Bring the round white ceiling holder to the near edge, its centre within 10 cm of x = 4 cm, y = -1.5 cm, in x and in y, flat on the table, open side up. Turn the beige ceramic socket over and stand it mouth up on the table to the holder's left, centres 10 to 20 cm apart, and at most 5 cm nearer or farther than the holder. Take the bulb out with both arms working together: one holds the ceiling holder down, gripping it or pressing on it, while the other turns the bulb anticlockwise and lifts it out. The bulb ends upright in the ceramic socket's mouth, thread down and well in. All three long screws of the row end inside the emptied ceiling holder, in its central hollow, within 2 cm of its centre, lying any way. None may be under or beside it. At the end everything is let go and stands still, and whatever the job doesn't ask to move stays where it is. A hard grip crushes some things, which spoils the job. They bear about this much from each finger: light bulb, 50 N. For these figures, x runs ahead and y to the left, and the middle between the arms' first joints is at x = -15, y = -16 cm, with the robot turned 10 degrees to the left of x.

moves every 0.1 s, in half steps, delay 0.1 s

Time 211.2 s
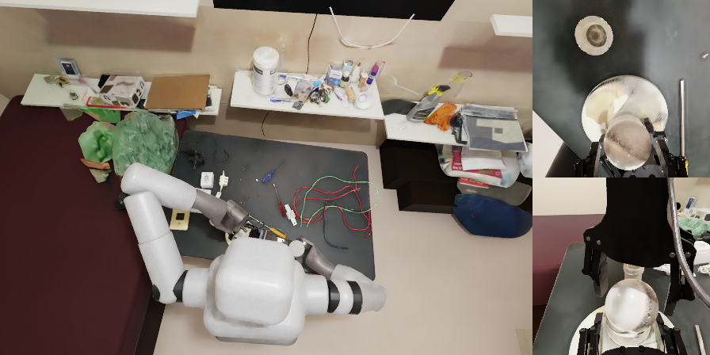C568 R473798301407521529529500596059e597756238 L474791301500600500563500578068e416673312

L498516498
L498512498e508498501
L500506500500500500492e508494499
L500500500500500500492
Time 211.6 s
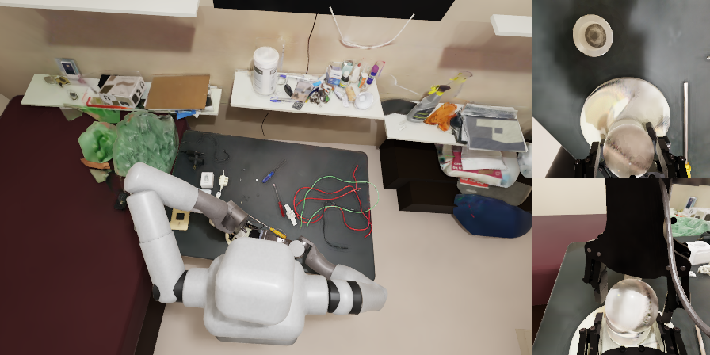C568 R473798301407521529529500596059e597756238 L474793301500600500563500578067e417674312

L500500500500500500484
L500500500500500500484
L500500500500500500484
L500500500500500500492
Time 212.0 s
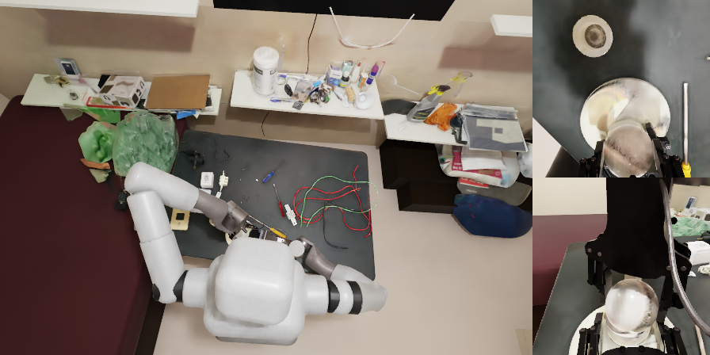C568 R473798301407521529529500596059e597756238 L474793301500600500563500578057e417673312

L500500500500500500492
L500500500500500500492
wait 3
L500500500500492500490
L500500500500484500490
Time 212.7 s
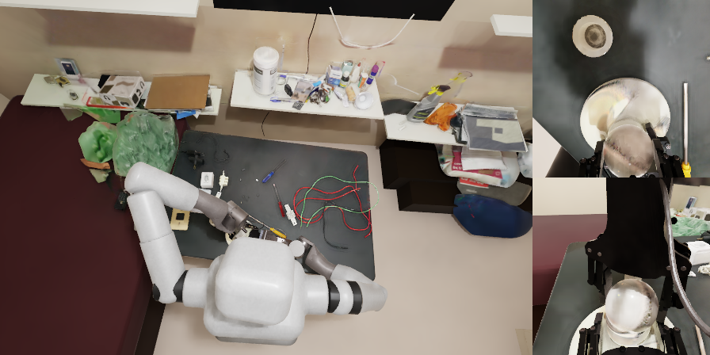C568 R473798301407521529529500596059e597756238 L474793301500600500562500579057e417674312

L500500498500472498490
L500500498500464498490
L500500498500462500490
L500500498498460500490
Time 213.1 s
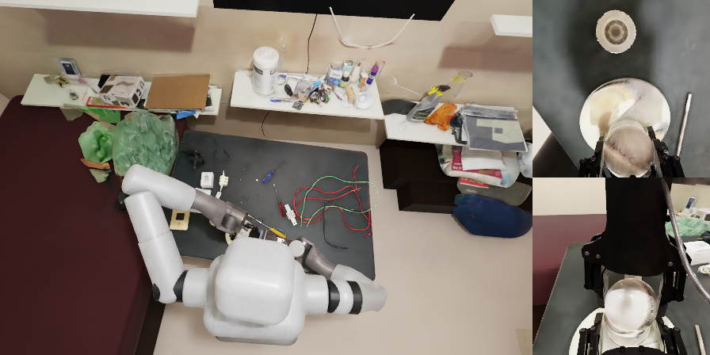C568 R473798300407521529529500596059e597756238 L474793301500600501544500590057e413679313

L500500498498460498490
L500500500500460498490e482518497
L500500500500462500490e492506499
L500500500500464500490
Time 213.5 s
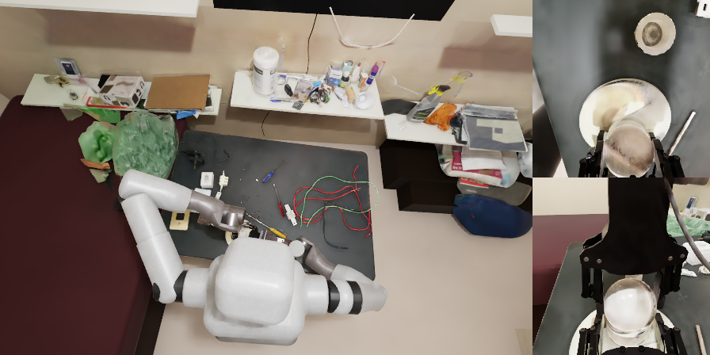C568 R473798300406521528529500596059e597756238 L473793300500600500516500599057e407685312

L500500500500462500490
L500502500500460500490e504484498
L502502500502462500490e516462499
L498500502502462500490
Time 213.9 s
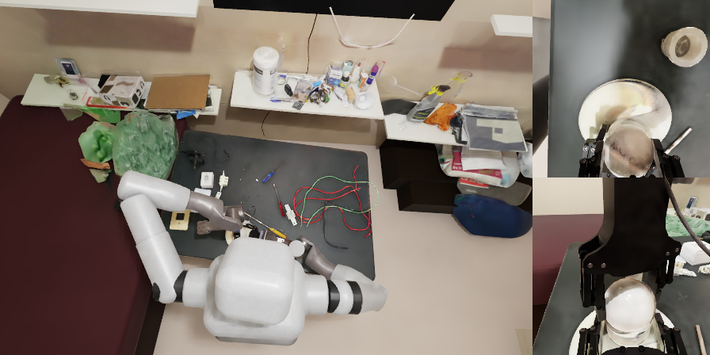C568 R473798300406521528529500596059e597756238 L473793300500600500487500599057e406686312

L500500500500462500490
L500498500500462500490
L500498500502462500490
L500498500502462500490
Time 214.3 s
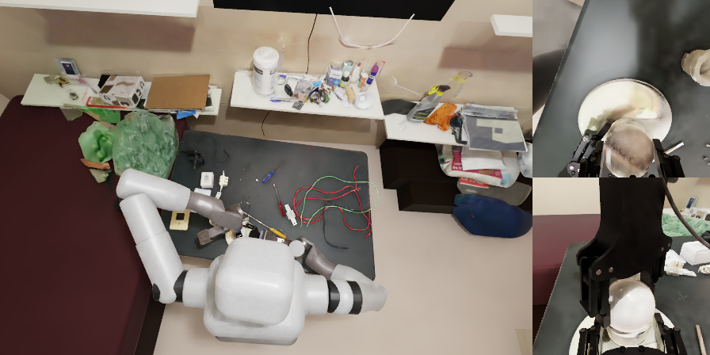C568 R473798300407521529529500596059e597756238 L473793300500600500459500591057e407682311

L500496500500464500490
L500494500500464500490e484510495
L502494500502462500490e480516495
L504496498502462498490
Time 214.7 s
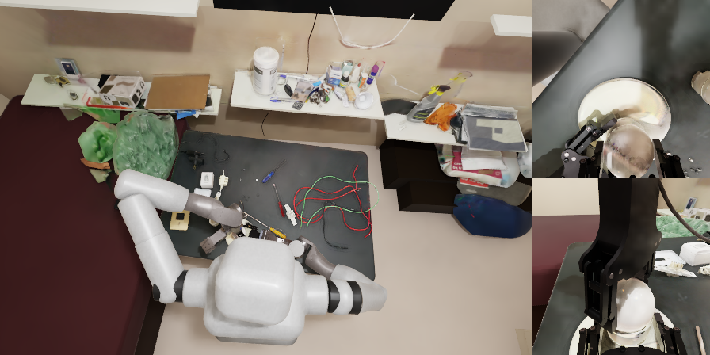C568 R473797300406521529529500596059e597756238 L473792299499600500436500576057e406682311

L502496498500462498490
L502496500500462498490
L502496500500462500490
L502496500500462500490
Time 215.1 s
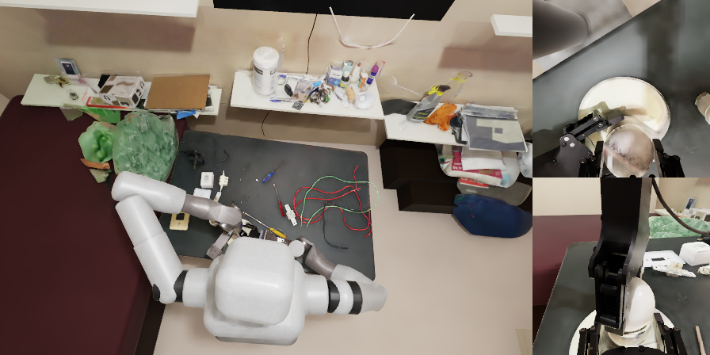C568 R473797301406521529529500596059e597756238 L474792299500600500416500555057e404683310

L502484500500474500490
L502472500500488498490
R502504500 L502454502
R502506500 L502442502
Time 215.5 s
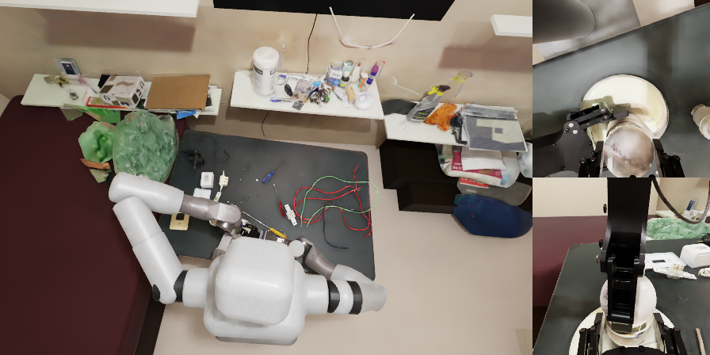C568 R473797300406521528529500596059e597756238 L473788299500600499409500541057e402682309

L504462504
L504488504e504484498
Le506492500
hold
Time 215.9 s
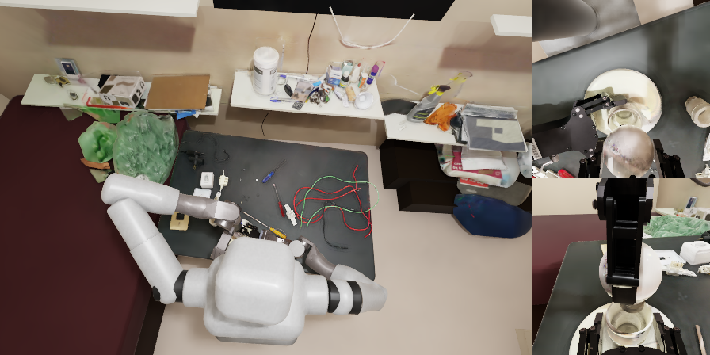C568 R473798300407521528529500596059e597756238 L474782299500600500409500541057e401678307

hold
hold
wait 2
R500500500500500500514 L484500507
R500500500500500500513 L467500516
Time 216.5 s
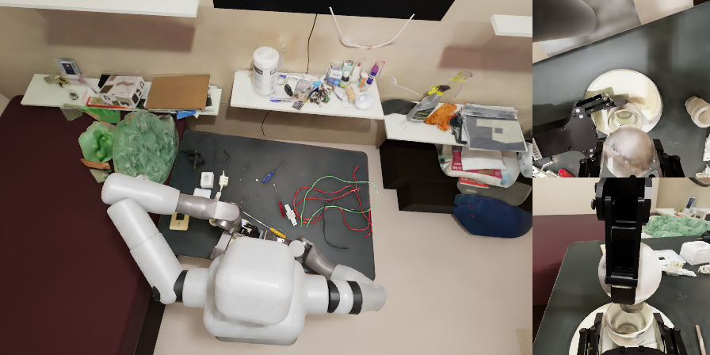C568 R473798300407521529529500596059e597756238 L473782299500600500409500541057e400678306

R500500500500500500510 L446500526
L436500530
L444500526
R528490492 L446498526
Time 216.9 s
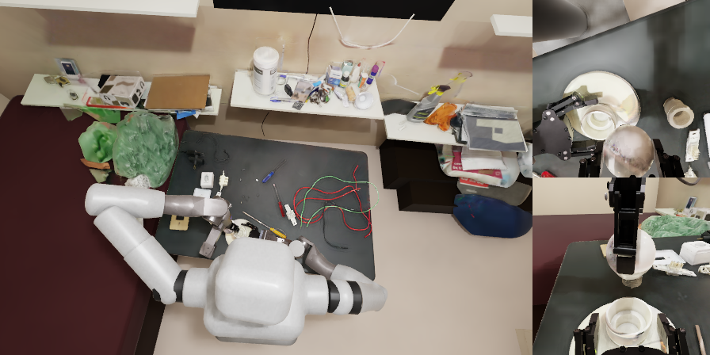C568 R473798300407521529529500596070e598755237 L463782303500600500409500542057e390679299

R555482482 L440498530
R561484482 L446500530
R559478482 L448506527e457534457
R559470480 L446510526e457542455
